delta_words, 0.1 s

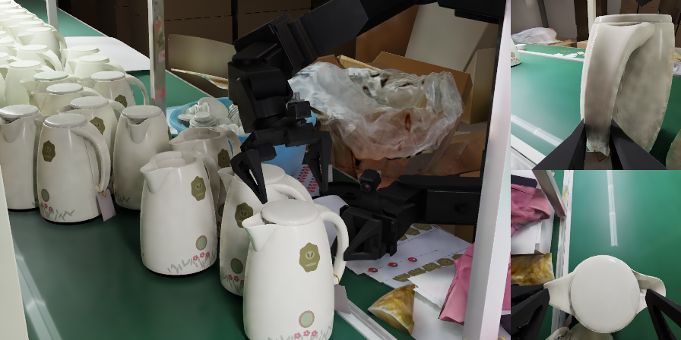R 57 423 1038, 28 77 -58, -90 0 -44, 99. L 136 543 1071, -61 8 -79, -79 0 61, 21. Camera 664, 0 35 94, 100 0 0

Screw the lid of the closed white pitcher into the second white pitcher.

R left 4 near 7 ccw 8 open 1 L right 0 tipaway 0 close 21
